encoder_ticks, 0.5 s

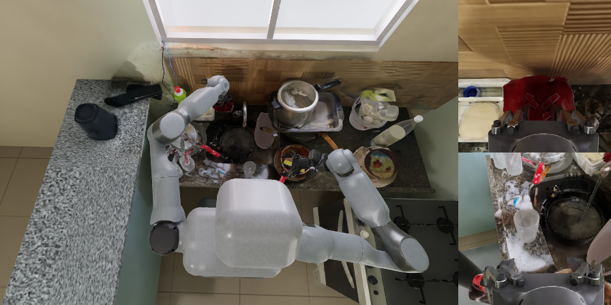R joints 52 -11 -86 122 40 -31 -64, 334 -233 167, 16 59 -79, 97 -26 0, 88. L joints 138 83 -79 -48 -163 41 -38, 729 75 124, 37 -1 -93, -1 -100 0, 35. Camera 13 9 1197, 35 1 -94, 3 -100 -1
2645,1926,1074,3436,2500,1696,1318,88,3618,2994,1152,1497,199,2520,1612,35

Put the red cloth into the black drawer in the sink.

2645,1926,1074,3436,2500,1696,1318,89,3546,2941,1149,1343,194,2473,1590,0
